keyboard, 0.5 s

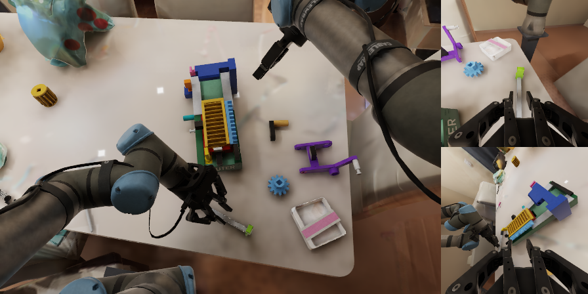R 57 567 515, -66 62 -42, 23 70 67, 36. L -51 712 175, 57 74 -36, -46 -7 -88, 34. Camera 758, -7 88 46, 100 8 0

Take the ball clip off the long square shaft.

R> x1 L> d1 s2 i2 e2 l3
